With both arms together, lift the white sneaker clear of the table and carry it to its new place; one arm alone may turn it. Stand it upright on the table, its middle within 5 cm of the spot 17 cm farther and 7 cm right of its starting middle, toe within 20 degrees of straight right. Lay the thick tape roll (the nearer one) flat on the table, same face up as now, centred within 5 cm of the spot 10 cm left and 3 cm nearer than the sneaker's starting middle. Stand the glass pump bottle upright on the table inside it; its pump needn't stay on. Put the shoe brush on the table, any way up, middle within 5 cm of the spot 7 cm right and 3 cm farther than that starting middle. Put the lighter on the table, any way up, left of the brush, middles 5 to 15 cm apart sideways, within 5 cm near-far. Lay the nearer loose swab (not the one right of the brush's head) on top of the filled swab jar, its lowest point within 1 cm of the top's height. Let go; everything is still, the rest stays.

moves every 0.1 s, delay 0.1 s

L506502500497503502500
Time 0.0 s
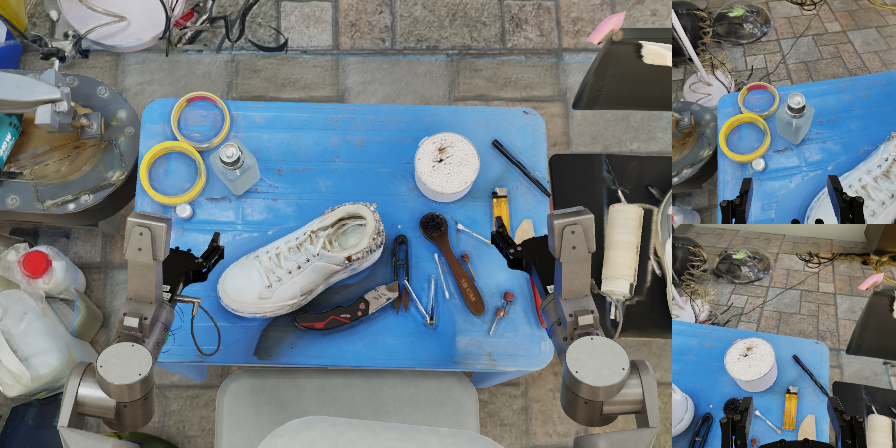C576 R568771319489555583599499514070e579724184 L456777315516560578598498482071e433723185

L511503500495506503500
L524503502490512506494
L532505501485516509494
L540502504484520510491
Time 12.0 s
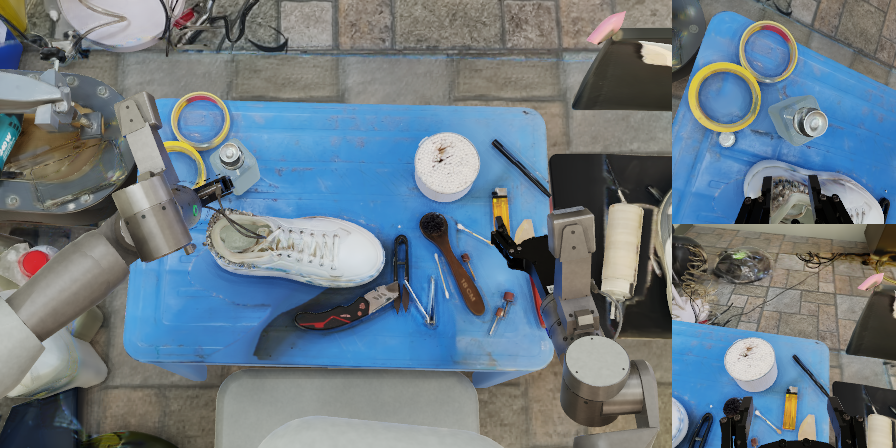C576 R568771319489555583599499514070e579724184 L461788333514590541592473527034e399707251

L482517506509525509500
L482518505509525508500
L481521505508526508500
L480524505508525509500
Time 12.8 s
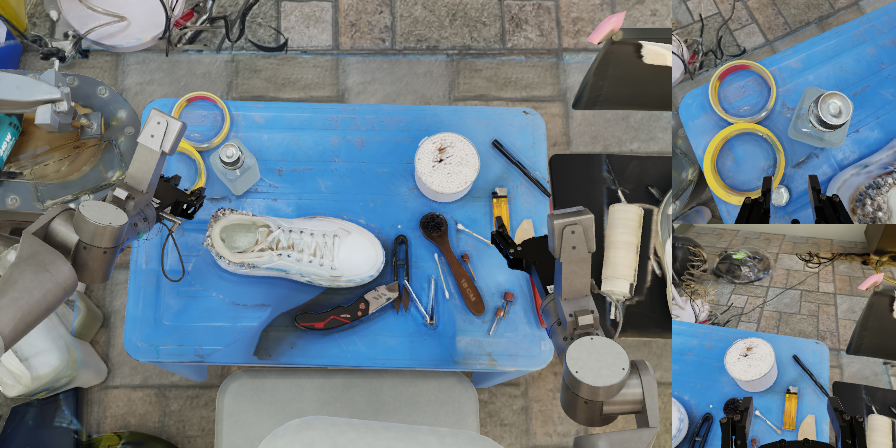C576 R568771319489555583599499514070e579724184 L450803338529582548588496452034e395701251

L497506502502505502500e502504499
L498503500
hold
hold
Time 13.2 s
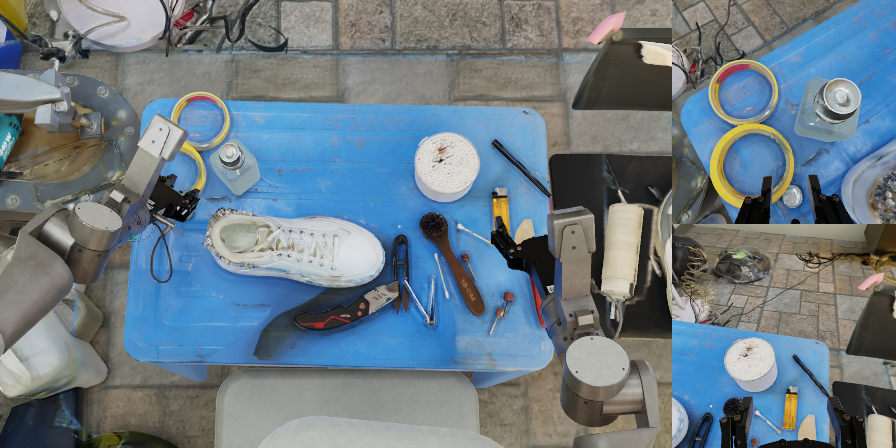C576 R568771319489555583599499514070e579724184 L448805339530582548584500446034e396702251

hold
L501509503
L503517505
L507528507
L508535509
L507530507
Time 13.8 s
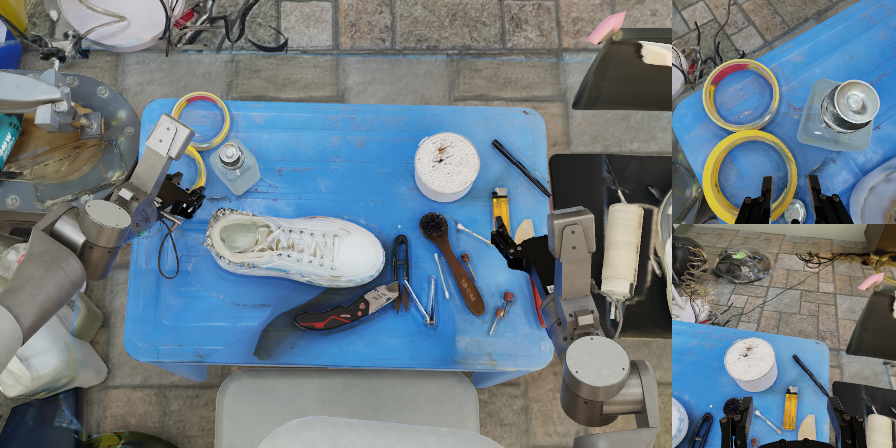C576 R568771319489555583599499514070e579724184 L450812342530582549585500447034e400706254

L504522505
L501511502500500500467
L500504500500500500466
L499501499500500500479
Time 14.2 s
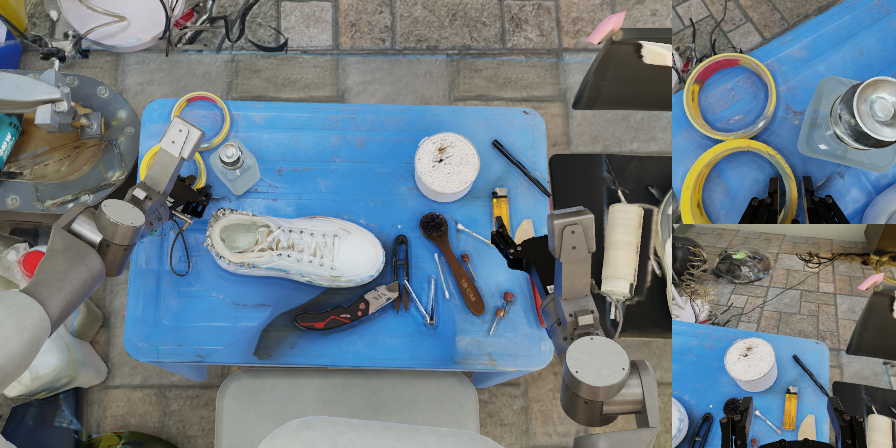C576 R568771319489555583599499514070e579724184 L452819344530582549585500447017e406711257

L500501499500501500489
L500501499500501500489
L499500499500500500489
L499492499
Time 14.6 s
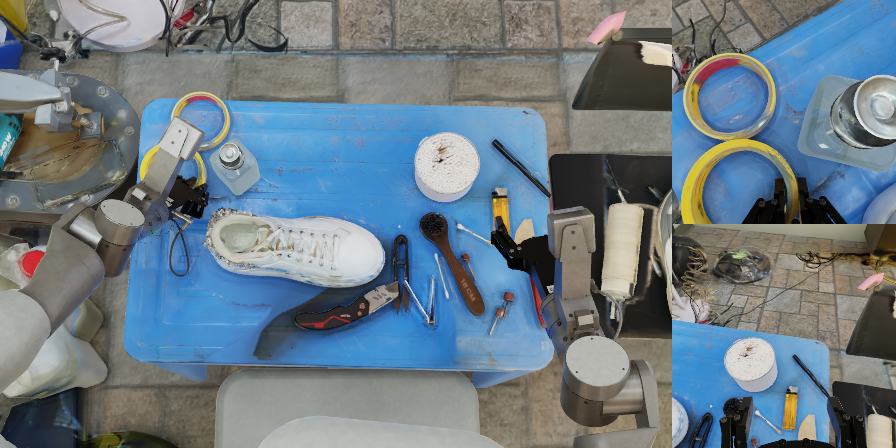C576 R568771319489555583599499514070e579724184 L452820344531582549584500447012e406710256

L500484499
L500478501
L501475504
L500483504
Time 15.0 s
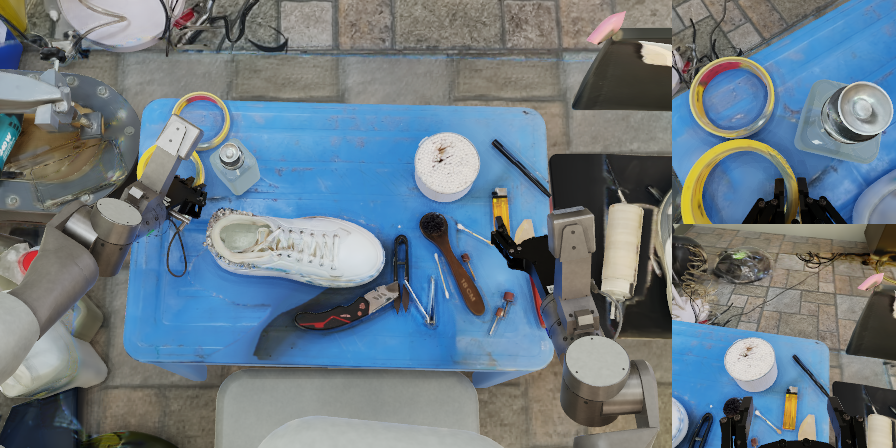C576 R568771319489555583599499514070e579724184 L451814343530582548584500447012e403708255

L501492503
L500498502
L500498502
L500498502
L499498502
L500498501
hold
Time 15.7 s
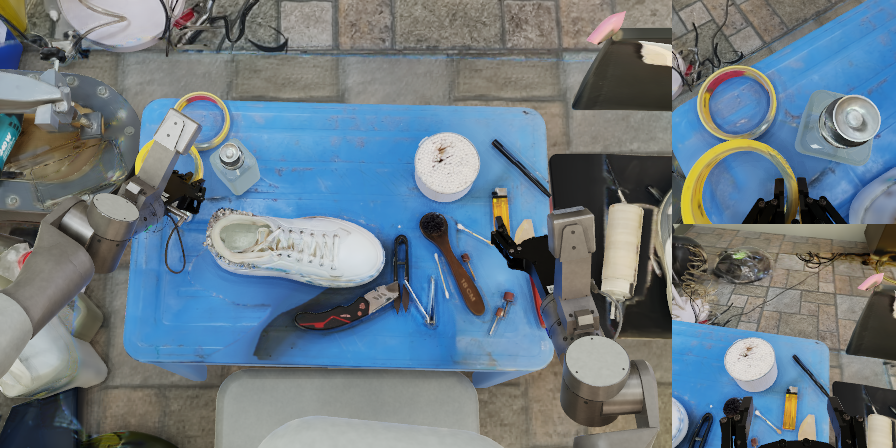C576 R568771319489555583599499514070e579724184 L452811344531582548585500447012e401707255

hold
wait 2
L499494495
L498488490
L496476477
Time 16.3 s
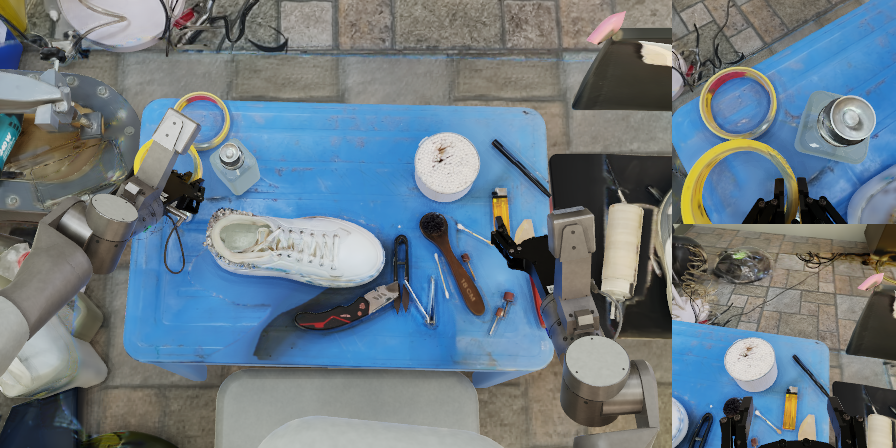C576 R568771319489555583599499514070e579724184 L451809343530582549585500447012e399705253

L496467466499501500490
L499463454500502500490
L504463448
L511472440499503499490
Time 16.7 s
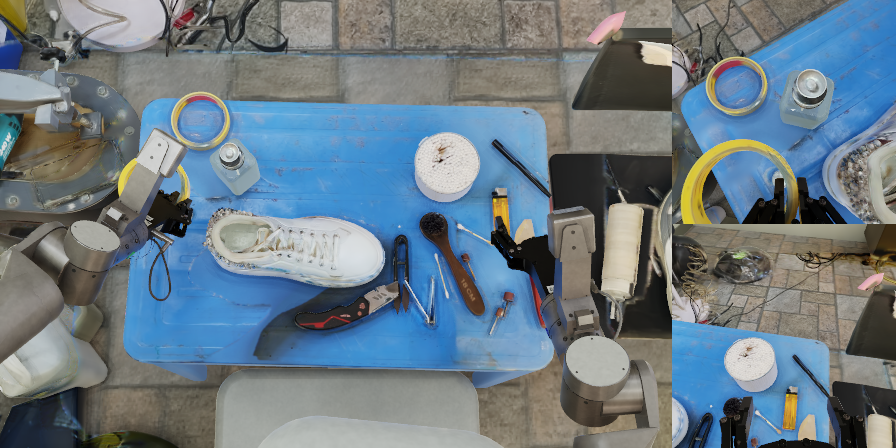C576 R568771319489555583599499514070e579724184 L449796329530582549584501446012e390696245

L517478438499503499490
L523490435
L527498434499502499490
L532510438498503499490e501508484
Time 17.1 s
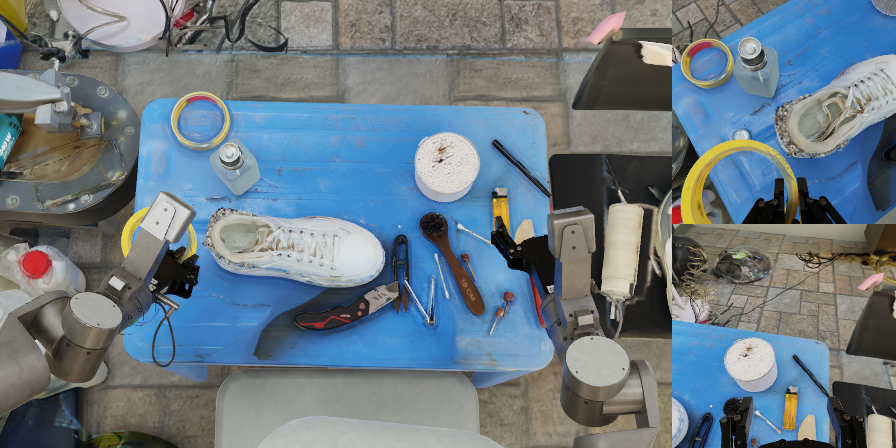C576 R568771319489555583599499514070e579724184 L455788307531582549583502445012e384688235

L533519443498503499490e506520487
L534533463
L532543480
L525549496
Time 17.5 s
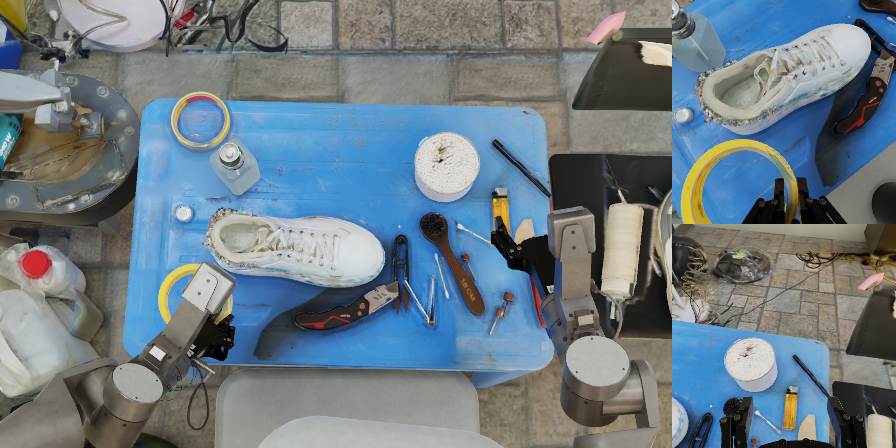C576 R568771319489555583599499514070e579724184 L469799289533582547582500442012e388697232

L522551503
L512542503
L506532499
L500522498
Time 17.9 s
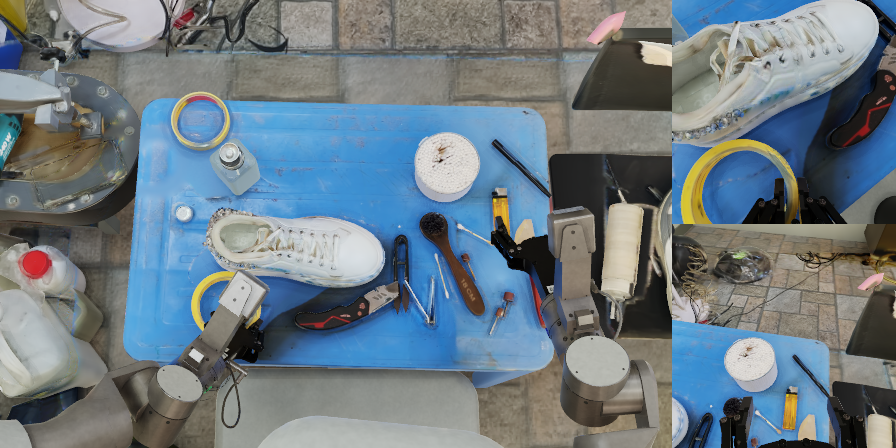C576 R568771319489555583599499514070e579724184 L474814291533582547582500442012e395709234

L501516496
L501508497500500500523
L502504497500500500523
L502502498500501500519
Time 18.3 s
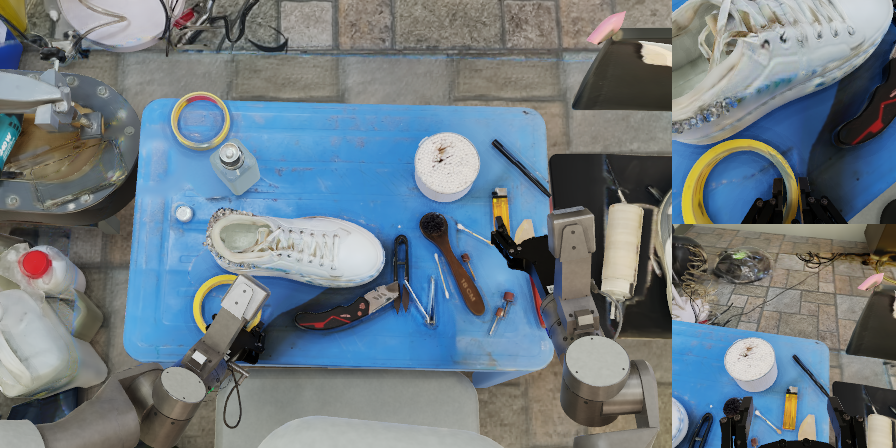C576 R568771319489555583599499514070e579724184 L474819290533582547582500443022e397712234

L501502498
L501501498
L501501498
Le500502495
hold
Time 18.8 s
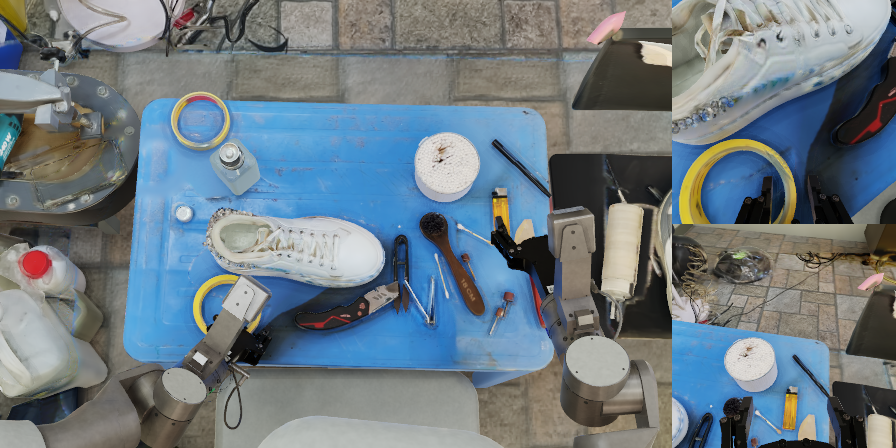C576 R568771319489555583599499514070e579724184 L475819290533582547581500442033e398712234

hold
hold
hold
L498492499
L498485497
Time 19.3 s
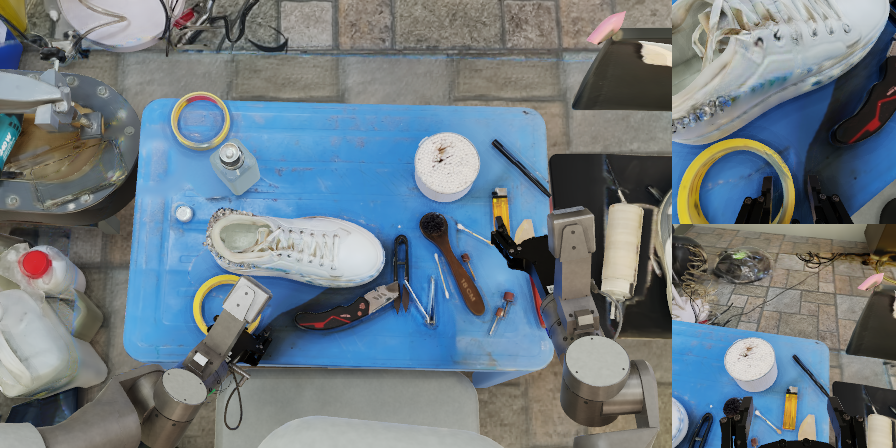C576 R568771319489555583599499514070e579724184 L475819290533582547581500442033e397712233

L495470498
L494459498
L492452515501502499500
L492450531501504499500
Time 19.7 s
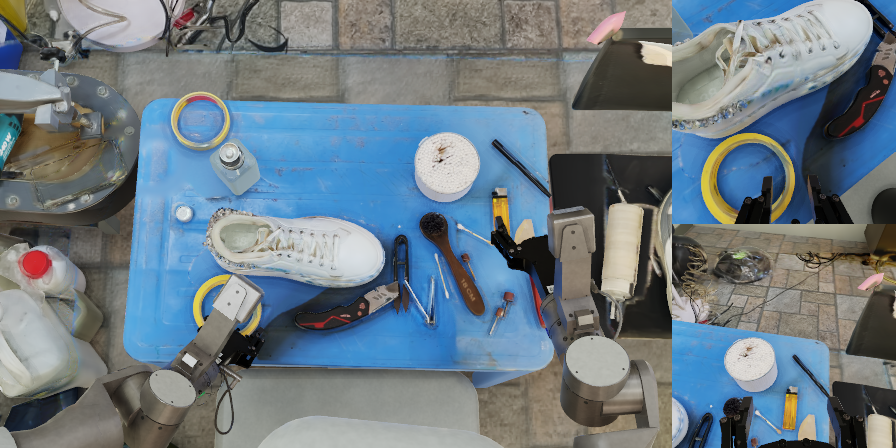C576 R568771319489555583599499514070e579724184 L473808289533583546581500441033e392705233

L488451548502505500500
L487454553502506500500
L484464560503507500500
L483472564503507500500e501496513
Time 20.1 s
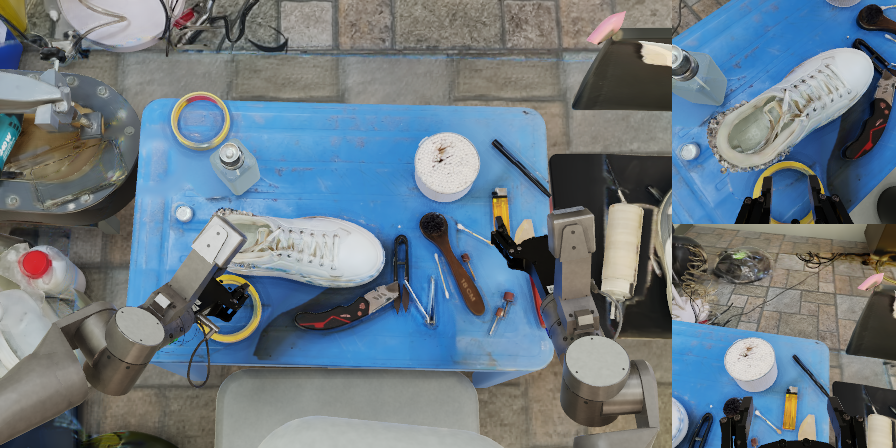C576 R568771319489555583599499514070e579724184 L469791305538582542576498435033e387696237

L480488567503506500513e507507517
L481499568502506500513
L482513559501506500525
L484519553502505500519
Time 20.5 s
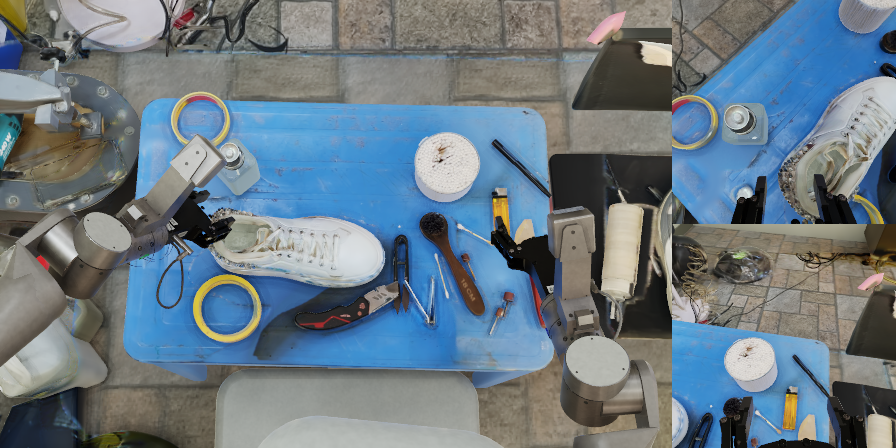C576 R568771319489555583599499514070e579724184 L463788329544581539568499426048e390697244

L489520535501503501519
L492514523501501501509
L497506510500501500505
L498502503
